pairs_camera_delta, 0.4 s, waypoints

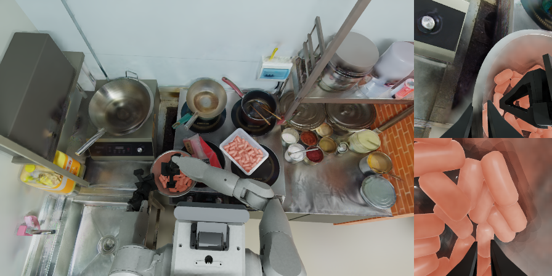R -228 199 1412, -37 40 84, -93 -10 -37, 13. L -296 202 1336, 11 -49 87, 94 -24 -25, 13. Camera 1408, 2 -40 -92

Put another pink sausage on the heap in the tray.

R: position x=-6 y=+5 z=+12 rotation rx=+0.0 ry=-0.2 rz=+0.0 grip=-6 | L: position x=+2 y=+1 z=+1 rotation rx=-0.2 ry=+0.1 rz=+0.3 grip=-5
